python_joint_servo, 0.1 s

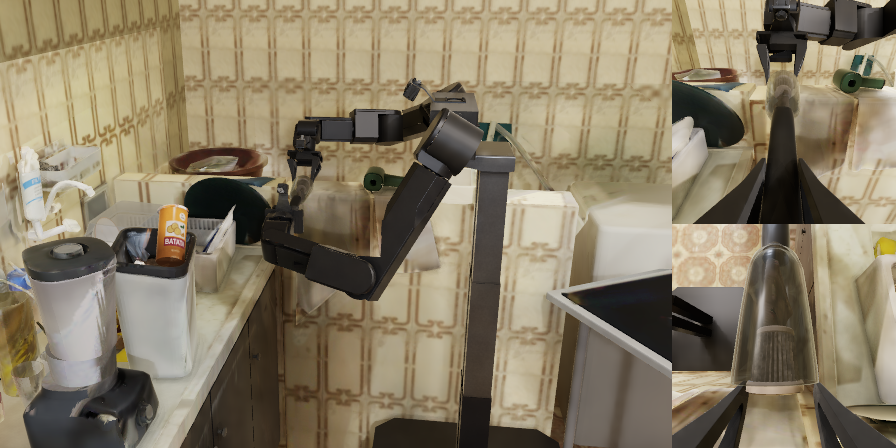R joints -56 52 54 -78 -78 70 65, 434 -238 265, 0 57 -82, 100 1 1, 50. L joints 30 -13 -26 73 41 -69 -19, 425 -24 246, 2 -100 0, -100 -2 0, 25. Camera 15 1776 880, 15 -93 -34, -99 -15 0
right.servo_j([-0.983, 0.905, 0.947, -1.367, -1.363, 1.229, 1.135])
right.gripper.move(0.050)
left.servo_j([0.531, -0.229, -0.450, 1.279, 0.717, -1.200, -0.329])
left.gripper.move(0.025)

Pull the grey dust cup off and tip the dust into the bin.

right.servo_j([-0.977, 0.903, 0.942, -1.375, -1.362, 1.237, 1.131])
left.servo_j([0.531, -0.229, -0.450, 1.279, 0.717, -1.201, -0.328])
left.gripper.move(0.000)
